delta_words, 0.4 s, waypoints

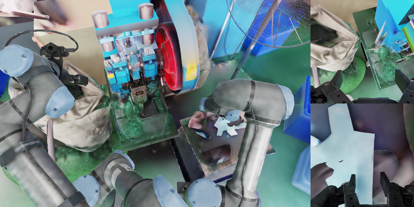R 455 1178 635, 0 100 0, -85 0 53, 44. L -326 590 473, 3 88 48, 100 -3 -1, 88. Camera 1053, 0 84 54, 100 0 0

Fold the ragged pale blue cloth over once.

R up 2 tipaway 0 close 42 L open 1
